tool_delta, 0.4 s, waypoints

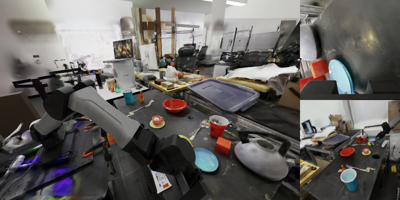R 122 394 263, 73 66 16, -64 75 -15, 13. Camera 419, -4 42 90, 100 9 0

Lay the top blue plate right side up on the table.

R499495506501504498499
